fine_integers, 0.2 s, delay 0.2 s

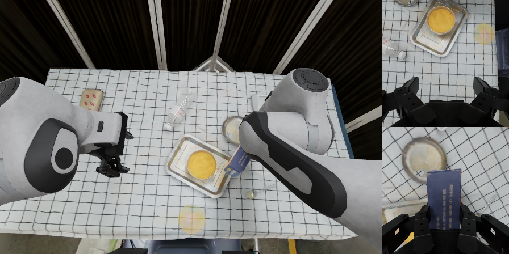R 470 -211 184, -2 2 -100, -56 -83 0, 40. L 379 180 267, 1 -33 -94, -100 -2 0, 85. Camera 226 23 843, 39 -3 -92, 3 -100 4
46951,-21123,18433,-29959,9145,390,4018,37924,17999,26694,20620,-20197,3559,8497

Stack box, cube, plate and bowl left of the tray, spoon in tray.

46712,-15312,19348,-28531,13214,43,7,40498,15725,25176,19804,-19553,4675,8500
